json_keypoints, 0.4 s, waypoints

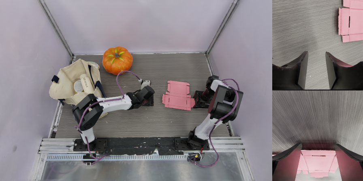R 274 -384 15, -2 0 -100, -99 17 2, 68. L 262 -64 74, 56 -39 -73, -21 -92 33, 37. Camera -168 12 962, 50 1 -87, -1 -100 -2
{"right": {"points": [275.7, -384.1, 135.4, 317.2, -391.1, 14.7, 230.2, -376.5, 16.1]}, "left": {"points": [194.4, -17.4, 161.7, 255.8, -90.3, 83.3, 267.8, -37.7, 64.6]}}

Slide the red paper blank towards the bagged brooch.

{"right": {"points": [262.5, -331.4, 135.4, 303.9, -339.0, 14.9, 218.8, -321.1, 15.9]}, "left": {"points": [190.2, -14.1, 155.6, 251.2, -86.8, 77.0, 263.3, -35.4, 58.7]}}
